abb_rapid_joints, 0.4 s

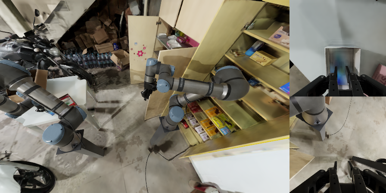R joints -26 -62 -125 -87 107 -150, 167 -206 436, -29 7 -95, -52 83 22, 30. L joints -35 -136 -108 -25 90 -6, 440 825 39, 0 0 -100, 87 -50 0, 24. Camera -274 -24 1078, 57 -21 -79, -21 -97 11
T_ROB_R: MoveAbsJ [-26.0,-62.0,-124.6,-86.9,107.2,-149.9], vmax, fine, tool0;
T_ROB_R: g_MoveTo 30.5;
T_ROB_L: MoveAbsJ [-35.2,-136.4,-108.3,-25.2,90.1,-5.6], vmax, fine, tool0;
T_ROB_L: g_MoveTo 23.8;

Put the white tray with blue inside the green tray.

T_ROB_R: g_MoveTo 30.3;
T_ROB_L: MoveAbsJ [-35.2,-137.0,-108.1,-24.9,90.1,-5.7], vmax, fine, tool0;
T_ROB_L: g_MoveTo 75.4;
